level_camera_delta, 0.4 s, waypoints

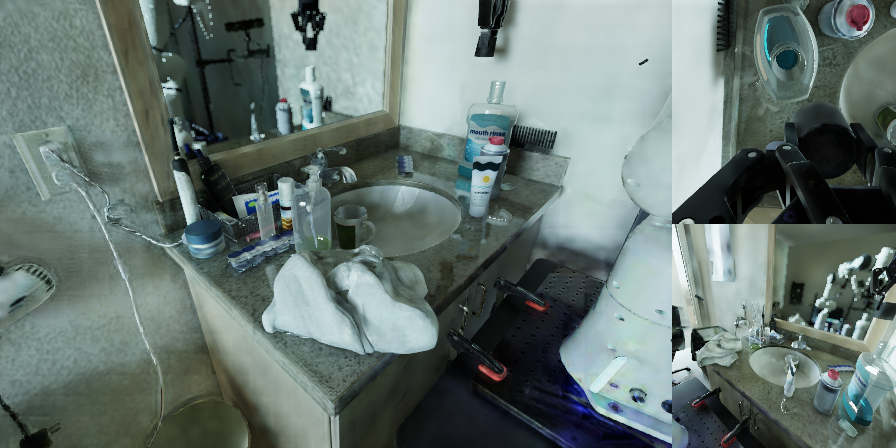R 370 43 948, -2 100 -1, -63 -2 -77, 42. Camera 396, -1 50 87, 100 2 0

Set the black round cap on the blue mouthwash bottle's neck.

R517497494501487498460
